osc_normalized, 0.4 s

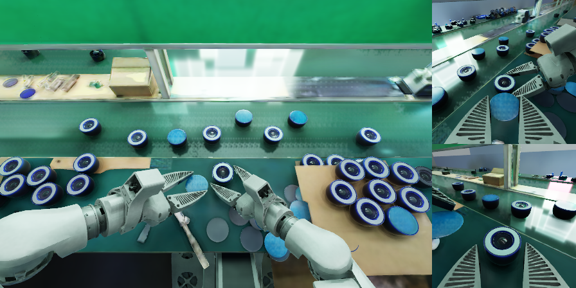R 504 35 26, 67 53 -53, 62 -79 0, 89. L 455 124 101, 48 -62 -62, -80 -60 -1, 59. Camera 286 63 593, 52 0 -85, 0 -100 0

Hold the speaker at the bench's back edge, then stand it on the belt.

[0.003, 0.004, 0.010, 0.004, -0.004, 0.003, -0.40, 0.061, -0.075, 0.005, -0.001, -0.001, 0.030, 0.09]
